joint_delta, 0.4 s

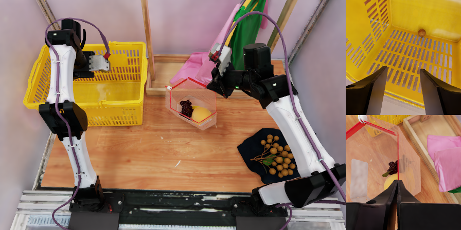R joints 21 80 91 -45 -32 -25, 324 -100 332, 46 74 -49, 87 -50 6, 1. L joints 7 124 139 -86 -6 93, 458 416 237, 29 14 -95, -95 -8 -31, 51. Camera -167 0 971, 51 3 -86, 3 -100 -1

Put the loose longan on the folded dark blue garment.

R500500500500500500499 L529485380602428560499
